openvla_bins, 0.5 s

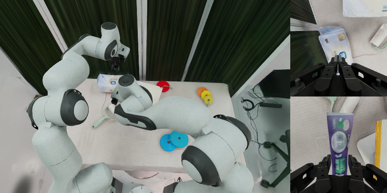R -85 88 1065, -2 48 88, 37 -81 45, 35. L -177 -179 1159, -1 49 87, -31 83 -46, 1. Camera 1163, 1 -48 -88

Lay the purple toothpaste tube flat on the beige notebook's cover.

156 78 122 128 143 154 0 128 128 128 128 128 128 0
